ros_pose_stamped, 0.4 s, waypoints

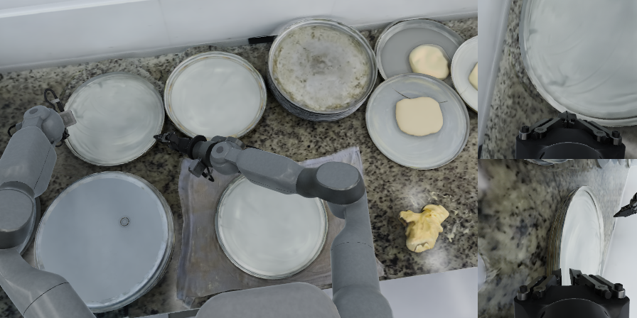R 640 184 46, 49 71 -50, 28 42 87, 15. L 717 476 75, 46 15 -87, -83 -27 -49, 0. Camera 110 -14 1284, 32 -4 -95, -13 -99 0
right_pose: {position: {x: 0.6403, y: 0.1839, z: 0.0457}, orientation: {x: 0.255, y: 0.828, z: 0.476, w: 0.152}}
right_gripper: {position: 0.0153}
left_pose: {position: {x: 0.7166, y: 0.4763, z: 0.0750}, orientation: {x: -0.784, y: 0.568, z: -0.147, w: 0.204}}
left_gripper: {position: 0.0000}

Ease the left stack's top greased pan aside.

right_pose: {position: {x: 0.6407, y: 0.1849, z: 0.0469}, orientation: {x: 0.258, y: 0.825, z: 0.479, w: 0.152}}
right_gripper: {position: 0.0000}
left_pose: {position: {x: 0.7166, y: 0.4764, z: 0.0747}, orientation: {x: -0.784, y: 0.568, z: -0.146, w: 0.204}}
